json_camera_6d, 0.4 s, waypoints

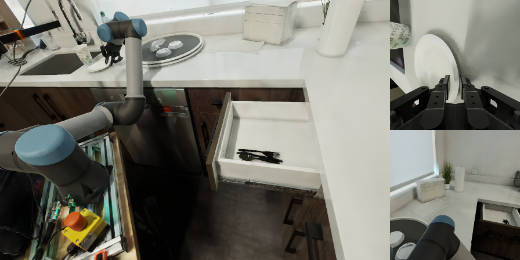R -516 -406 1146, -53 54 66, 83 49 27, 17. Camera 420, -16 -72 -67
{"arm": {"position": [-0.516, -0.406, 1.146], "rotation": [0.180, -0.688, 0.703, 0.830, 0.490, 0.266], "gripper": 0.017}}

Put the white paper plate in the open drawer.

{"arm": {"position": [-0.522, -0.404, 1.148], "rotation": [0.179, -0.691, 0.700, 0.830, 0.488, 0.271], "gripper": 0.016}}
